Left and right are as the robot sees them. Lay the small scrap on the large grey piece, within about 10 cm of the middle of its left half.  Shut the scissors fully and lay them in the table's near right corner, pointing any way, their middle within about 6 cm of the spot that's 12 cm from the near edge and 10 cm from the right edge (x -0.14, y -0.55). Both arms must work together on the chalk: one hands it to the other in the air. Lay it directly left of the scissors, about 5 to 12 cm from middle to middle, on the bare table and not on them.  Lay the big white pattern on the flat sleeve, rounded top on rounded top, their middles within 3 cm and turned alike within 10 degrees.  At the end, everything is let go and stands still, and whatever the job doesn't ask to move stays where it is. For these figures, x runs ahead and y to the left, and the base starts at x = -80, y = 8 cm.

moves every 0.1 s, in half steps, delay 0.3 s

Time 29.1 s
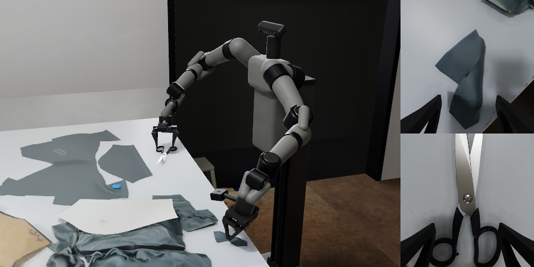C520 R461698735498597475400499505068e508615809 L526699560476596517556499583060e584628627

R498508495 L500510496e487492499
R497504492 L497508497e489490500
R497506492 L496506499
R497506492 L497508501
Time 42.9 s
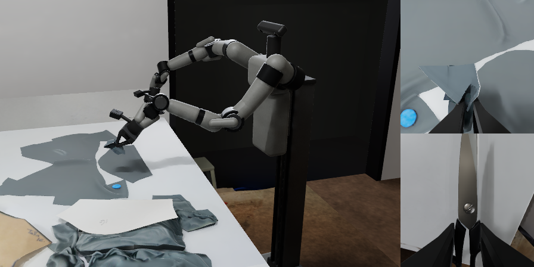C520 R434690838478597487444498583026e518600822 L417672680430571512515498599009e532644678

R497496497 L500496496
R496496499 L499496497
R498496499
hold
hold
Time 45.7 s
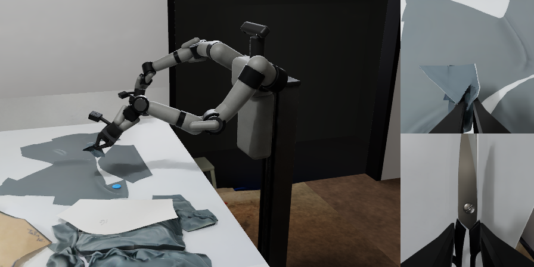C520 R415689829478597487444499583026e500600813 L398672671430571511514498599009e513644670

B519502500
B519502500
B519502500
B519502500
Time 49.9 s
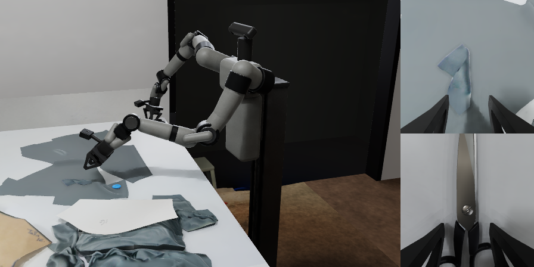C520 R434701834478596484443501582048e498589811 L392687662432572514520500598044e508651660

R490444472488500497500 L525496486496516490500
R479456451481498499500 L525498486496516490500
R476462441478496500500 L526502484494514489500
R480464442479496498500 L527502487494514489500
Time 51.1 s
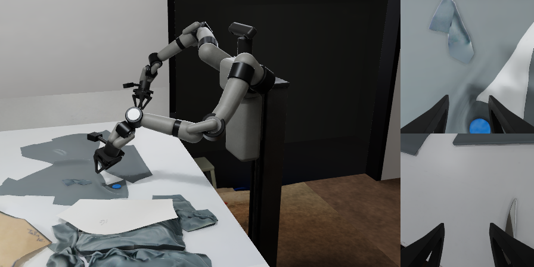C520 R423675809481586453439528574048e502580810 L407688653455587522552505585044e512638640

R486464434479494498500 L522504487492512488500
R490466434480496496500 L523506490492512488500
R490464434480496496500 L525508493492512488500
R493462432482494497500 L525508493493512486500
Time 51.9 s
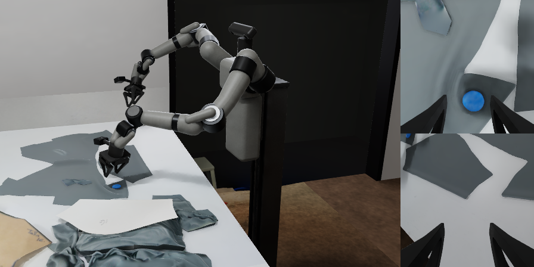C520 R418661783487570430435548560048e500581810 L416691652475595519567503574048e511629636

R502482468491498496505 L513504499497506492500
R500478468492498499500 L513504501497506492500
R502482475494498498500 L510502497496504494500
R500486478 L507502499497504497500
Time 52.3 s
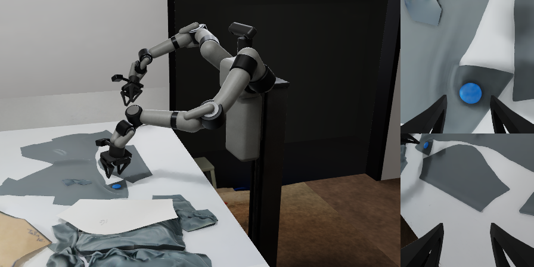C520 R417657775490564424434553554051e499581810 L419692651482597516571502570048e511626636

R501488481496498499500 L508502501500504496500
R500488483 L508502501500504496500
R501490487496498499500 L507502499497502497500
R500488483 L507502499497502497500
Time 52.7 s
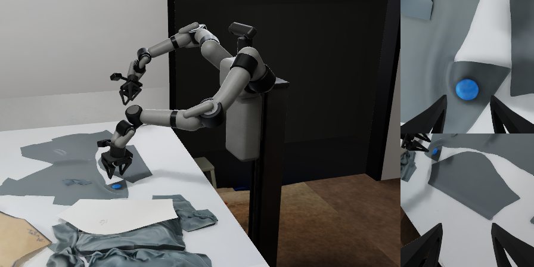C520 R417654770491561421434555551052e499582810 L420692651485598515573501568048e510624636

R501492486496498499500 L507502499498502495500
R502492490 L504500500
R502496494
R501496496 L502500505
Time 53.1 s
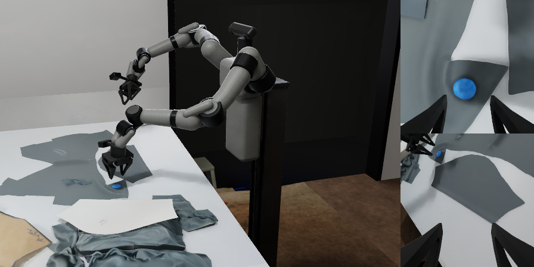C520 R416653768492560420434557549052e499582810 L421693651487598514574500567048e510624636

R501496496 L503500503
R503496497
R503496497
R503496499
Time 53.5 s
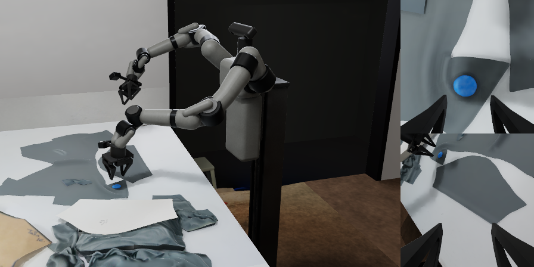C520 R416653767492559420434557549052e499582810 L422693651488598513574500567048e510623637

hold
hold
hold
L498506499
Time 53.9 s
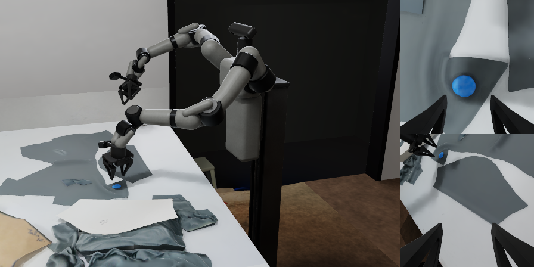C520 R416652766492559420433557548052e499582810 L422693651489598514574499567048e510623637

L496510499
L496508500
L496510500
L494512500
L496512500
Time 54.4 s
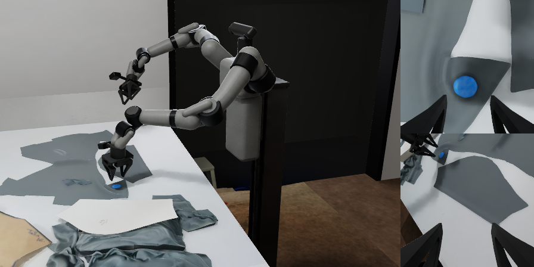C520 R416652766492559419433557548052e499582810 L422694650489599513574500567048e509623637

L496510500
L492510499500502504500
L493508497
L497510497
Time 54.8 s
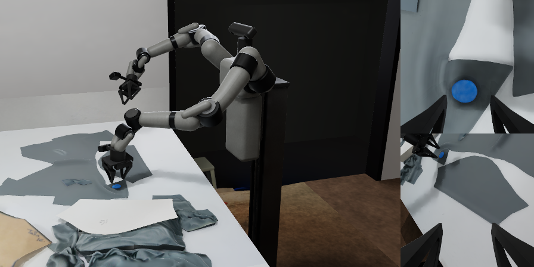C520 R416652766492559419433557548052e499582810 L421697651490599513575499567048e509624638

L495510496
L494508498
L496506499
L497506497
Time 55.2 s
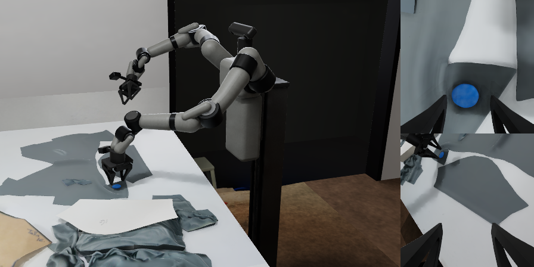C520 R416652766492559419433557548052e499582810 L421699651489598513575499566048e509626639

L495506496
L495508496
L496508499
L496508499
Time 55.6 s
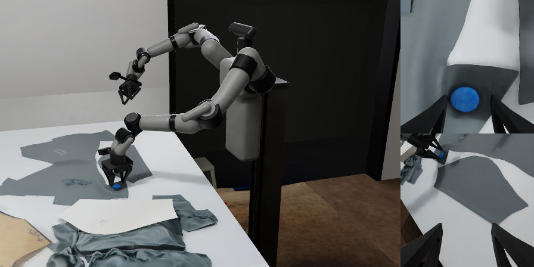C520 R416652766492559419433557548052e499582810 L421700651489598514575499566048e509627639

L496508499
L496508499
L498510499
L500500500
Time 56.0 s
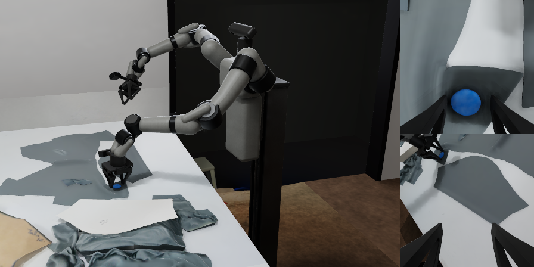C520 R416652766492559419433557548052e499582810 L421702651489598513575500566048e509627640

L500500500
hold
hold
L501498498
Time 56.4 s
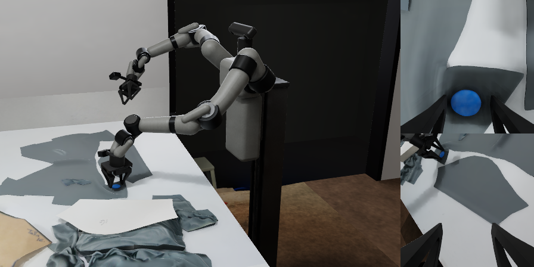C520 R416652766492559419433557548052e499582810 L420702651488598513575500566048e508628640

L500494500
L500494500500500500495
L500494500500500500495
L500496500500500500492
L498496499500500500492
L498496499500500500492
L498496499500500500492
L500498500500500500492
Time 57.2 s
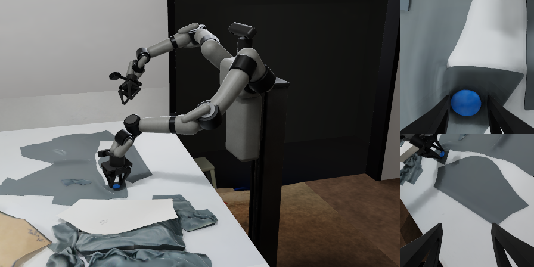C520 R416652766492559419433557548052e499582810 L420702651488598513575500566039e508627640

L500498500500500500492
L500498500500500500495
L500498500500500500495
L500498500500500500506
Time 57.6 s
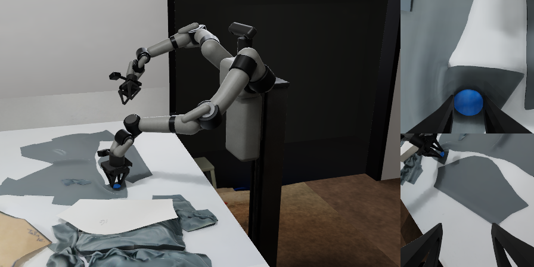C520 R416652766492559419433557548052e499582810 L420702651488598513575501566032e508627640

hold
hold
hold
R503498488494500498500 L500474500
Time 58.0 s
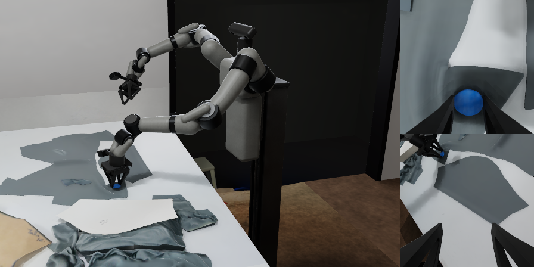C520 R416652766492559419433557548052e499582810 L420702651488598513575501566032e508627640

R507498477489500496500 L502450501
R510500465483498495500 L500432515507502509500
R514506454479498494500 L504432527516502515500
R513504458483498495500 L510452523514502512500
R514504454481496494500 L513458520515502517500
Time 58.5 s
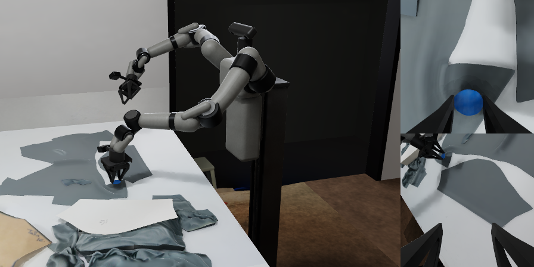C520 R417651764493555417434560546052e498582810 L420695652487598515576500565032e509625638

R513502447476496495500 L514454536520504525500
R511506461483498495500 L511472522515502517500
R514506460483496495500 L514480514515504517500
R511500451476496495500 L512466524520506525500
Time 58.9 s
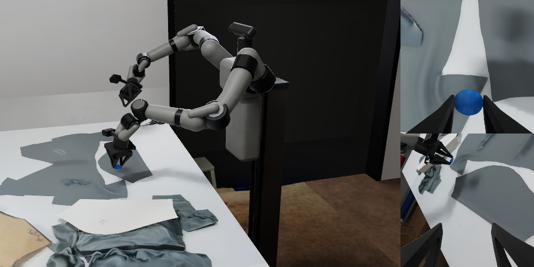C520 R419651756496544410436568536052e497584810 L421683660476593527578502562032e516626631

R515504437473496491500 L514456529522510530500
R520510435472494489500 L516464526522510530500
R517506436473494491500 L518472520521510528500
R515504435473494493500 L518472520521512528500
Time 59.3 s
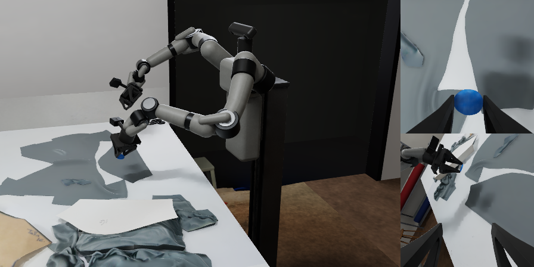C520 R421652747499531405439575525052e495588809 L423675666463584541581507559032e525632626

R514504432473492491500 L515470517520512530500
R514506432474492490500 L516470515520512532500
R512504432474492490500 L518474514520512530500
R508502436473494491500 L516474513522512530500
